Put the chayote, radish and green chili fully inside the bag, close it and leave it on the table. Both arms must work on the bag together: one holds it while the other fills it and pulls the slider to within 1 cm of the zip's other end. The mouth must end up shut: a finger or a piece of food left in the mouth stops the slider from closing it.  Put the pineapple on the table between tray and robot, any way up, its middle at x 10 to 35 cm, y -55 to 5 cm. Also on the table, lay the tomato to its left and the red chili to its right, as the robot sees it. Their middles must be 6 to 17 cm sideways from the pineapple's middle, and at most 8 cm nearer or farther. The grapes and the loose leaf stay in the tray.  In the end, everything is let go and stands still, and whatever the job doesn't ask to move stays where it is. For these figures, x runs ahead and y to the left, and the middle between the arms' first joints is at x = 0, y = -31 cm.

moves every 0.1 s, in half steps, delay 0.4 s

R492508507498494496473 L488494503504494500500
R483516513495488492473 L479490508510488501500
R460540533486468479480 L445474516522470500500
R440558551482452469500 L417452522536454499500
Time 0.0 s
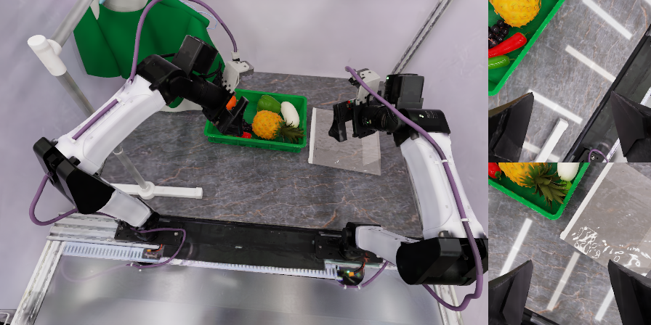C561 R574647364471568567592502539085 L499640360567571521548479415084

R419572572481436459500 L388426535554434496500
R410574585485428455500 L373410548564422495500
R408568587489426457500 L374414558566420495500
R410564587491428459500 L377422564562418497500
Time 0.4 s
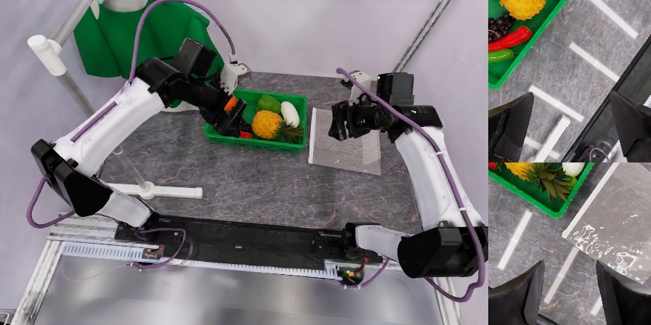C561 R570652366468574560589501546058 L495641360563573526553483417084

R430562578495440466500 L392436560552428498500
R447560566496450472500 L406442555546436496500
R470558552498464480500 L429448546536452495500
R480552548501474486500 L447454536530462494500
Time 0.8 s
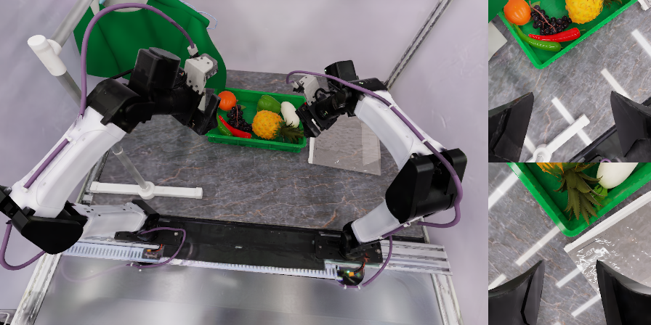C561 R554668378467587536566494575058 L477631362550560562576504435084

R487538537503484492500 L468460527522476494500
R487522535506488496500 L481470519515484493500
R484500531510492499500 L489474513512488493500
R484486527512494501500 L491476511512490493500
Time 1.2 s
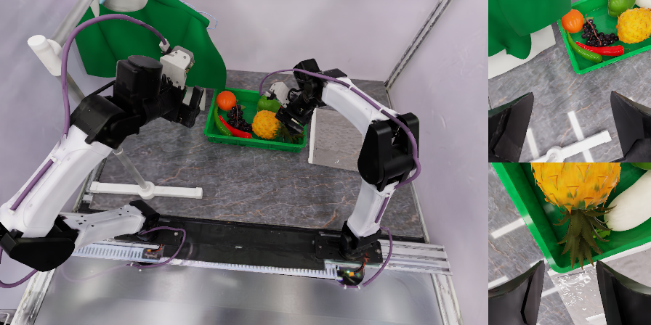C561 R546681387472593523545492589058 L465627368530548582590515459084

R486482523510496503500 L493478511510492493500
R487482519508496501500 L495478510510494493500
R487482517508496501500 L497480508510496493500
R489482517508496501500 L496484504508496493500
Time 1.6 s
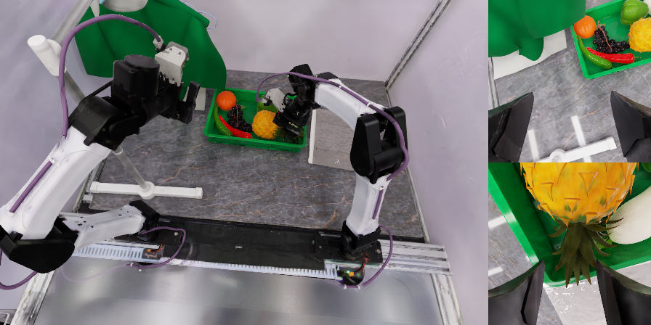C561 R546688389474595519541493591058 L463625369525545586592517464084

R491488513506498502500 L498490502504498496500
R495494508
R498498504 L500504502
L502504502
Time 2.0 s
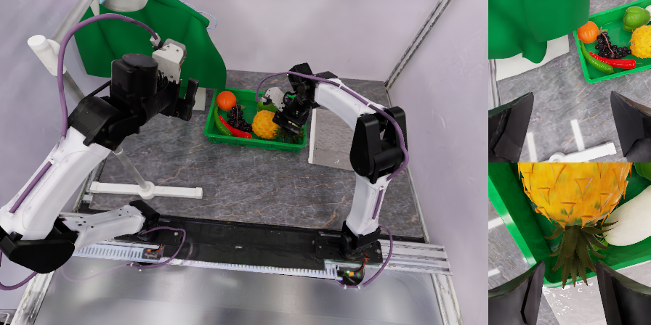C561 R545687391474594521540491591058 L462623370524542588593516467084

L502504500
L504504500
L504504500
L502504500
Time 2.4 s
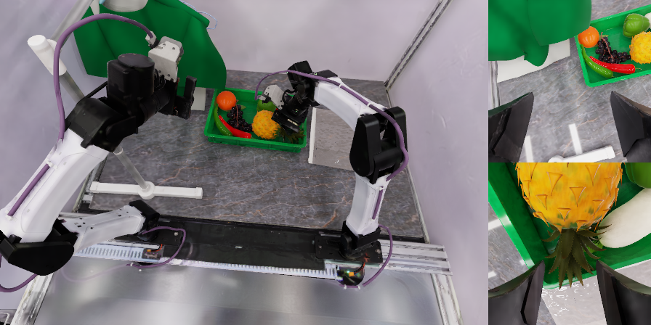C561 R544685392473594523539489591058 L462622370523539589594515469084

hold
hold
hold
R498512502
R498524506
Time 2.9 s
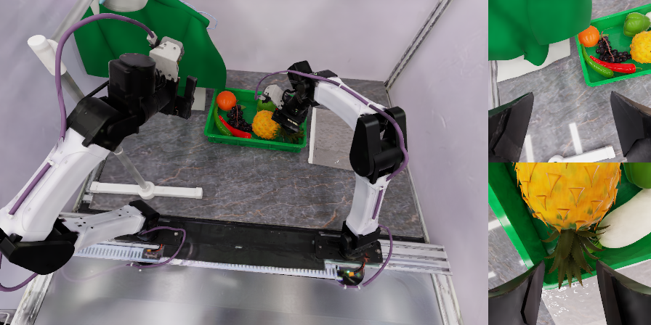C561 R544685392473594523539489591058 L462622371523540589594515469084

R497538508
R498550506498498500500
R500554502
R504556496
R506556494
R506554494
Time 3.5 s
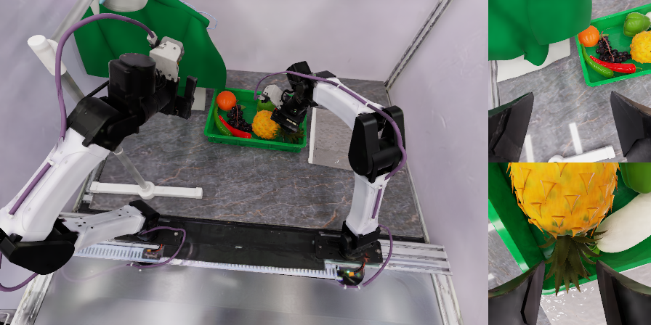C561 R543687394472593524539488591058 L462622371523540589594515469084

R506548494
R508544493
R508534493
R509526489
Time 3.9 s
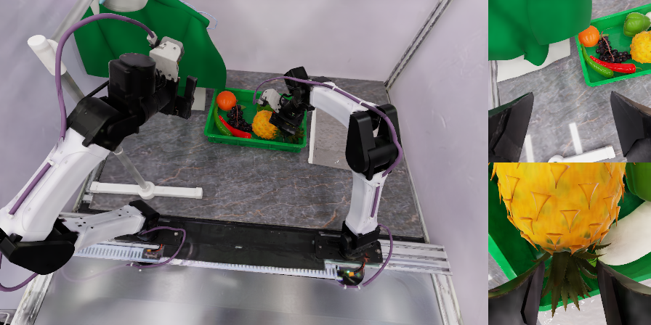C561 R543693395472593524539488591058 L462622371523540589594515469084

R509522489
R509520485494500498500
R511520485494500498500
R511520483494500498500
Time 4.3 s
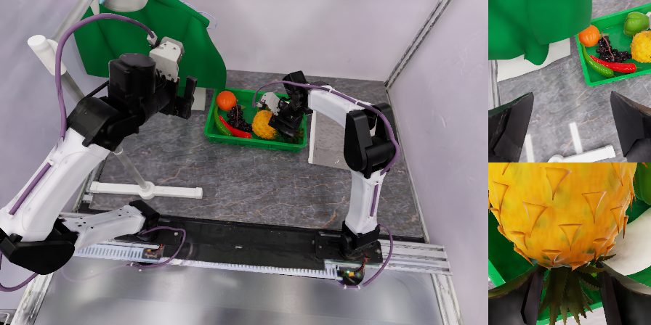C561 R543697396472593525538487591058 L462622371523540589594515469084

R509518485494500498500
R505510492
hold
hold
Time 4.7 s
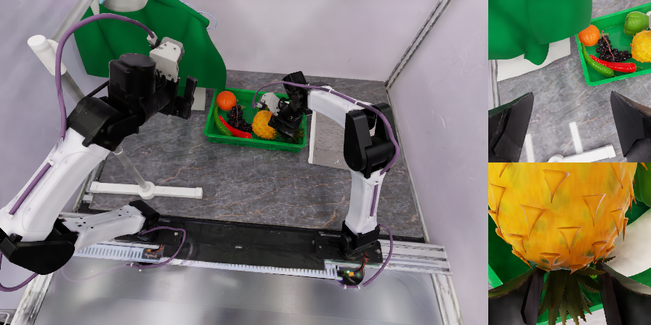C561 R543698396472593524538487592058 L462622371523540588594515469084

hold
R500500498498500502460
R500500498498500502460
R500500498498500502460
R500500498498500500474
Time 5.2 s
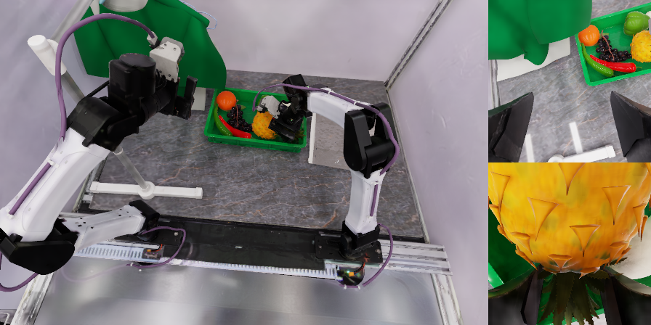C561 R543700394473594523538489592058 L462622371523540588594515468084

R500500498498500500474
R500500498500500500475
hold
hold
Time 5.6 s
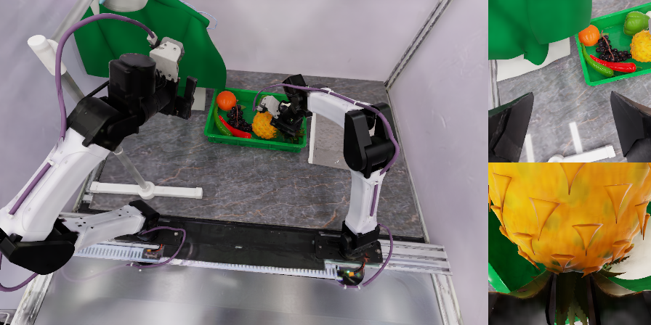C561 R543700394473594522538489592026 L462622371523540588594515468084

R494486502500502502490
R488472505
R472436506505514510490
R459400509509528517490
R446372496514542521490
R432348479518548523490
R429348433513550513490
R432358401506550504490
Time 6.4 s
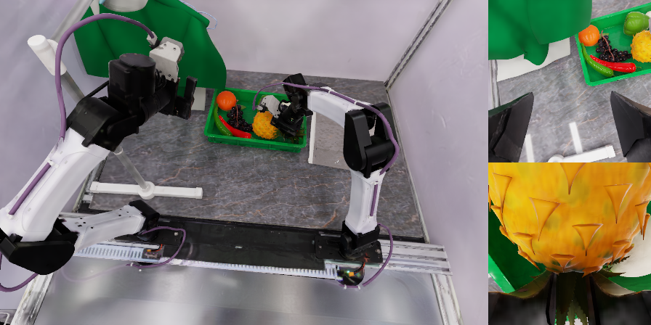C561 R543698394473594521540491591026 L462622371523540588594515468084

R442388368495550492490
R452418349487552485490
R454440345485558483490
R452448347489564483490
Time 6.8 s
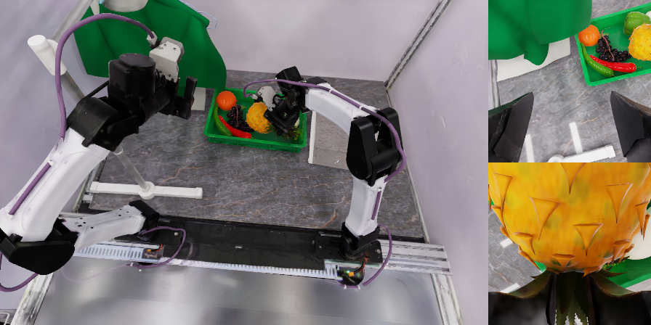C561 R534686387472592527556493583026 L462622371523540588594515468084

R434462371501576488490
R417474392512588495490
R412498423522590500490
R414524448528590502490
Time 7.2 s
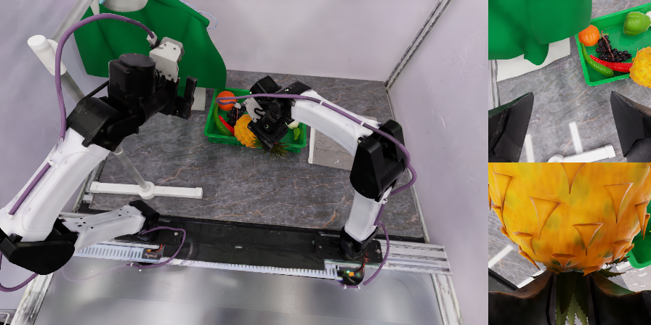C561 R523678363483597520569497573026 L462622371523540588594515468084

R433546461528580500490
R447552464528568502490
R462544469529552506490
R474546472527542506490
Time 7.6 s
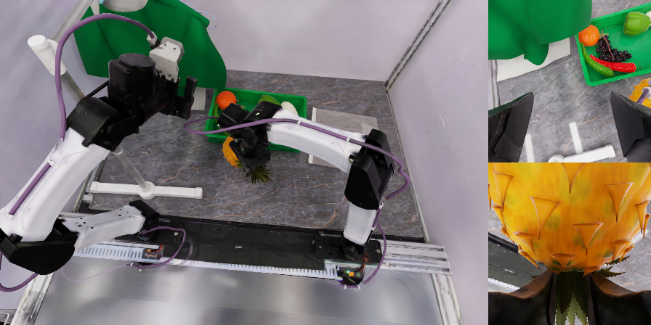C561 R510678342494598521587494549026 L462622371523540588594515468084

R483548489522530504490
R488548505522522502490
R491542517520514502490
R494534521520510502490
